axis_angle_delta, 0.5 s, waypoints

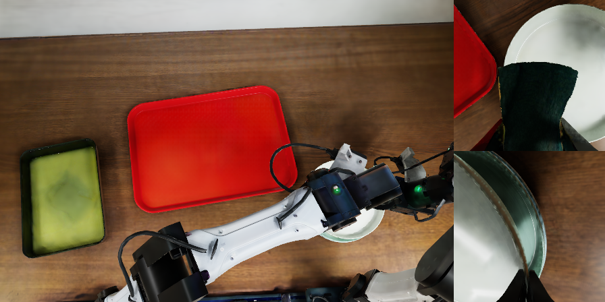R 209 -346 68, 5 33 -94, -16 -93 -33, 3. L 216 -188 166, 37 -20 -91, -49 -87 -1, 36. Camera 27 26 909, 36 -2 -93, -5 -100 0

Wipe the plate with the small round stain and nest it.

right position: -0.5 0.2 -0.8; rotation: 0.25 0.96 0.09 1.1; gripper: 0.0
left position: 0.0 0.1 0.0; rotation: 0.98 0.20 0.10 0.5; gripper: 3.2
